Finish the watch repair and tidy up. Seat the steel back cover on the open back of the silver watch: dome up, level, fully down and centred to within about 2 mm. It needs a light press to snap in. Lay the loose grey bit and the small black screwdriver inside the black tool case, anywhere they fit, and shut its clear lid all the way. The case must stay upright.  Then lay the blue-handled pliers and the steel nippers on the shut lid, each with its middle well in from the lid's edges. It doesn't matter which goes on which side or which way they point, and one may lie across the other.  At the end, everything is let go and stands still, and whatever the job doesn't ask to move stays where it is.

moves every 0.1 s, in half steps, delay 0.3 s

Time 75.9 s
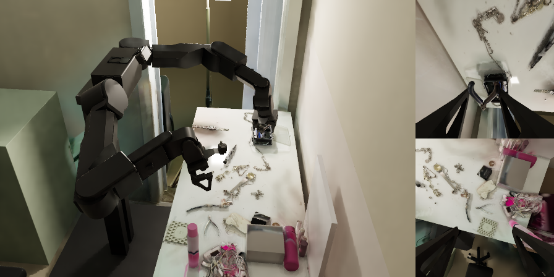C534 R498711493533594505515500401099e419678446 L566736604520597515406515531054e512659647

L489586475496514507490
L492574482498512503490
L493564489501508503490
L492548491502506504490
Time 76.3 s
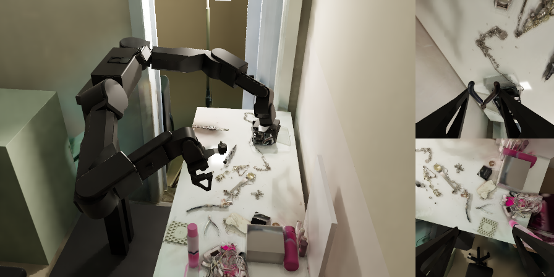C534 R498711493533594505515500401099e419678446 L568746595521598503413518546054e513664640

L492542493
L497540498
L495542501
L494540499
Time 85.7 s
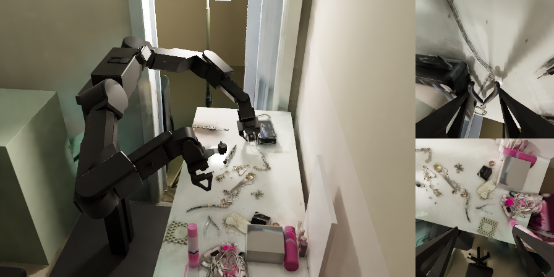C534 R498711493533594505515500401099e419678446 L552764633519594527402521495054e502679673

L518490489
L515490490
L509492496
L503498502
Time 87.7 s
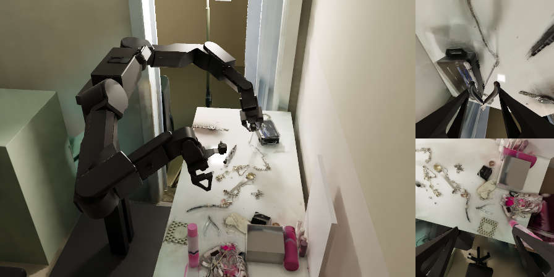C534 R498711493533594505515500401099e419678446 L554748630521595525402520505054e504668674

L518498524502530508490
L521496516502532508490
L515500513501532510490
L515500513502532508490
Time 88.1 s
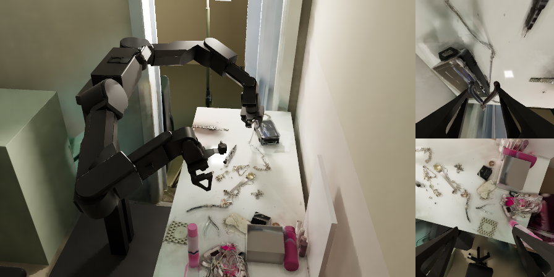C534 R498711493533594505515500401099e419678446 L556748636519596522405512530054e504664673

L513500517502532508490
L511500513501532510490
L512498511502534508490
L508502509502536508490
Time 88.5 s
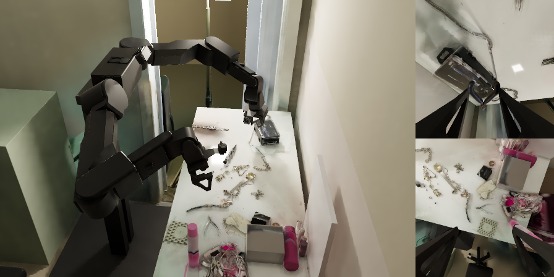C534 R498711493533594505515500401099e419678446 L560748640518597518416505554054e506661670

L502506508502538508490
L497516505501522505490
L490522497502510504490
L492524491500506504490
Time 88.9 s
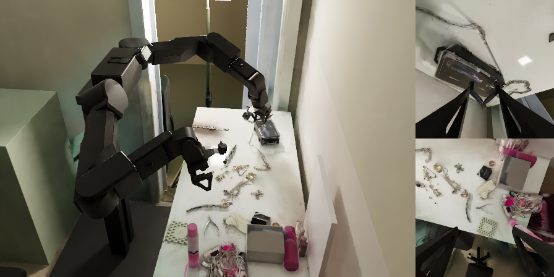C534 R498711493533594505515500401099e419678446 L564748644517598514431501572054e507656667

L490528494e500528504
L489528496e497532510
L481538494495498504490
L484534504
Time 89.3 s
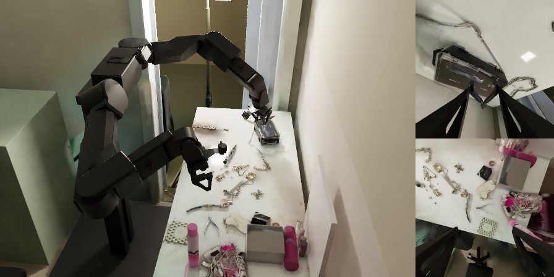C534 R498711493533594505515500401099e419678446 L565749645517597515437500578054e507655665

L487524506
L489518507
L490518506
L490518506
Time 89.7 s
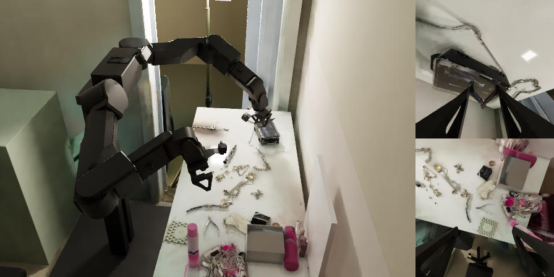C534 R498711493533594505515500401099e419678446 L565752643517597514438499578054e508658665

L488518505
L488514505
L495506501
hold
hold
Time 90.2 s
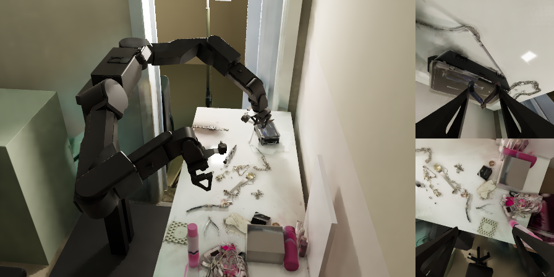C534 R498711493533594505515500401099e419678446 L564754644516598514438499578054e508659665

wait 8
L501500503500500500520
L499500502500500500520
L499500502500500500518
hold
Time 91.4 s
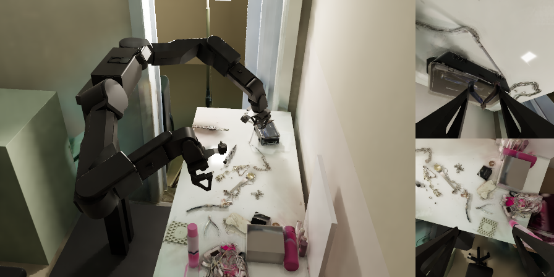C534 R498711493533594505515500401099e419678446 L564754644516598514438499578054e507660665

hold
hold
hold
L500482500
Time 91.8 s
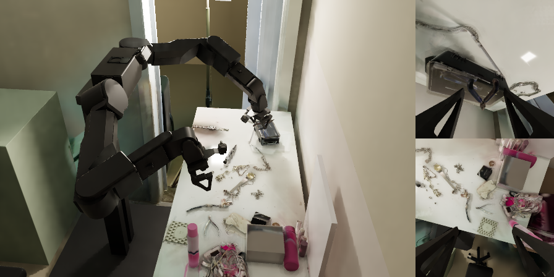C534 R498711493533594505515500401099e419678446 L564754644516598514437499578072e507659666

L500462500
L499448490498500499500
L501436473495500497500
L491456447490496497500
L479480428486492497500
L471494421482492499500
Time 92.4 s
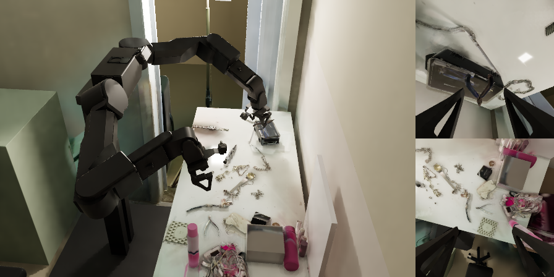C534 R498711493533594505515500401099e419678446 L562750645514598515436498577072e507658667

L459512423482492503500
L460514429485490503500
L466508427486490501500
L479504451490496501500
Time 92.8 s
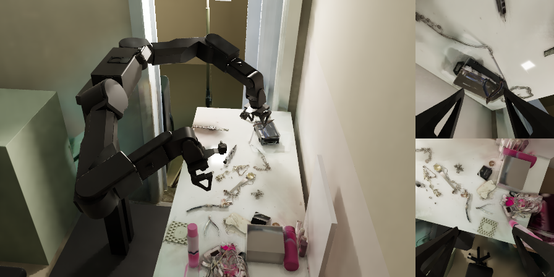C534 R498711493533594505515500401099e419678446 L560744634516598508431506572072e506658669

L477504448490498501500
L472504431488494500500
L461510415485494503500e505522482
L470510439491500504500e505510482
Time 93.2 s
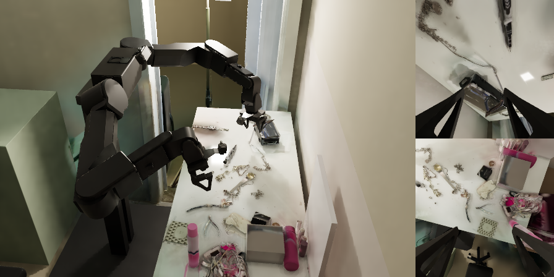C534 R498711493533594505515500401099e419678446 L554747623515599500424511564072e505665671

L474504437493504500500
L466506423490496501500
L453514409486496504500
L464508426489504503500
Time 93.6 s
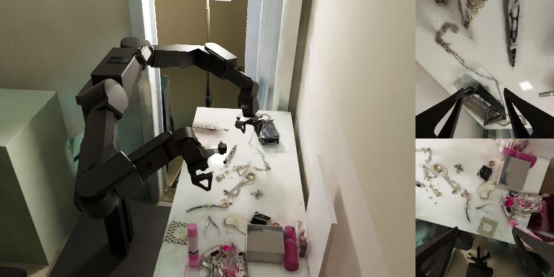C534 R498711493533594505515500401099e419678446 L550747614515599494419516556072e505669670

L466504430491502504500
L467500421487494502500
L456506403484498504500
L457508427488504505500
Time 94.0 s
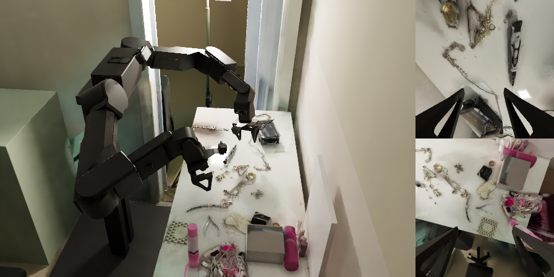C534 R498711493533594505515500401099e419678446 L545749604514598488415518549072e505673668

L464504431489502503500
L463500424486494504500
L452504406485496505500
L456504424490504506500
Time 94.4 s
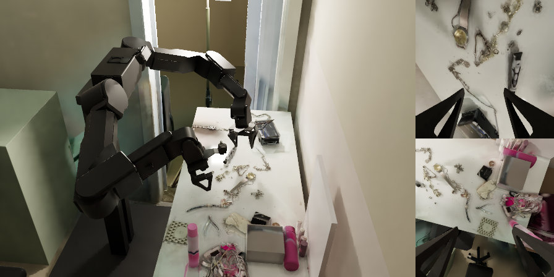C534 R498711493533594505515500401099e419678446 L541751593513598483412520544072e506676666

L460502429488502505500e501536470
L465500425486494504500e496544470
L447506407483496506500
L451500424488504505500
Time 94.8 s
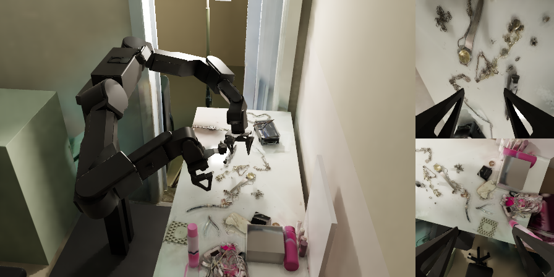C534 R498711493533594505515500401099e419678446 L536752582513596476409521535072e506682661

L457496430488502505500
L467496426485494505500
L449502408483496509500
L454500428490502506500
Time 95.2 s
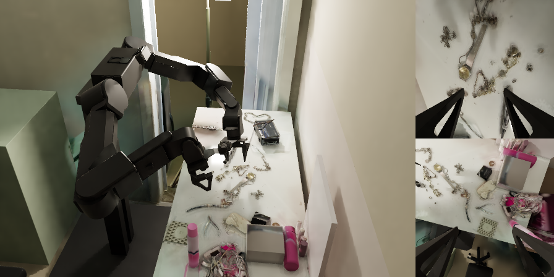C534 R498711493533594505515500401099e419678446 L531754572513595470406521527072e505689657

L457496430488502505500
L462496425485494505500
L448502410484494507500
L453500429490502506500
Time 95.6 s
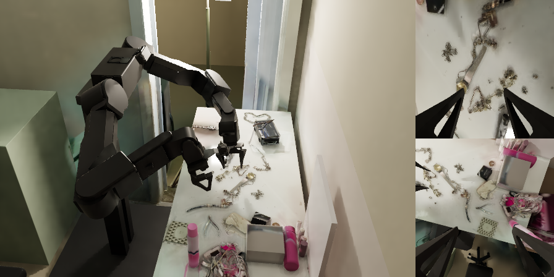C534 R498711493533594505515500401099e419678446 L527755561512593464404520520072e504694652

L458494432488502505500
L467494428485494505500e485538457
L451500412484496507500e479550444
L455502430489500507500
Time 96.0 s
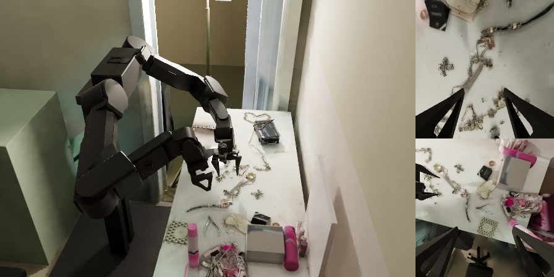C534 R498711493533594505515500401099e419678446 L521756551511590459402517512072e503700646

L465498436490498506500
L476498433487490506500
L460504417486492508500
L461502436492498507500
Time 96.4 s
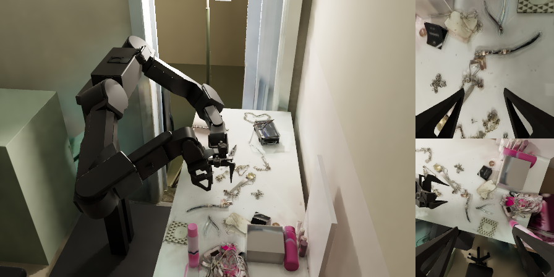C534 R498711493533594505515500401099e419678446 L515756539509587452401514507072e500707639

L468500440492496507500
L476502433489490507500
L462506421488494509500
L462502437489500507500
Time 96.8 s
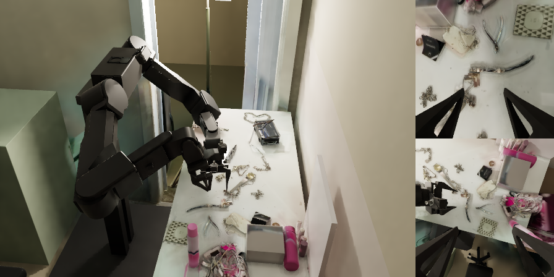C534 R498711493533594505515500401099e419678446 L510757529509584446401510500072e497711632

L477500452493496505500
L486502460495494504500
L476502454493498505500
L474496453493498505500
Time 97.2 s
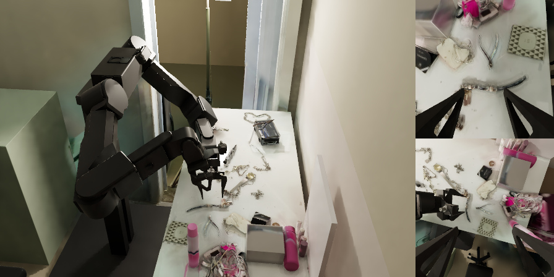C534 R498711493533594505515500401099e419678446 L505758519508580441400505495072e494715625

L481498464495498504500
L486498469
L486496471496500502500
L485496470496498502500
